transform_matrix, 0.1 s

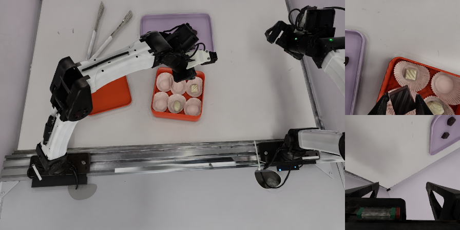R 351 -371 184, 67 13 -73, 29 86 42, 90. L 276 -72 119, 14 -46 -88, -99 -11 -9, 31. Camera -151 18 890, 34 -2 -94, -6 -100 0
right matrix: -0.685 0.291 0.668 0.351 0.496 0.858 0.135 -0.371 -0.534 0.423 -0.732 0.184; gripper: 0.090
left matrix: 0.057 -0.989 0.136 0.276 -0.883 -0.114 -0.456 -0.072 0.466 -0.094 -0.880 0.119; gripper: 0.031

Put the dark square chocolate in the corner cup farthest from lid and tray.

right matrix: -0.685 0.290 0.669 0.352 0.496 0.858 0.135 -0.371 -0.535 0.424 -0.731 0.184
left matrix: -0.115 -0.993 0.013 0.223 -0.902 0.098 -0.420 -0.073 0.415 -0.060 -0.908 0.126; gripper: 0.027
